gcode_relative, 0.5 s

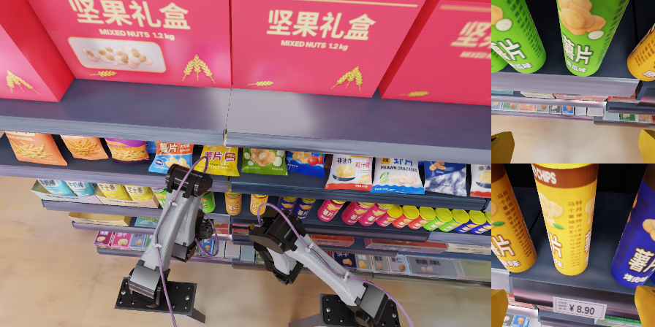R 296 -29 160, 90 15 -41, 16 -99 1, 83. L 290 240 156, 68 5 -73, 7 -100 0, 83. Camera -85 46 1173, 55 2 -84, 7 -100 2

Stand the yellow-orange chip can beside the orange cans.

M2
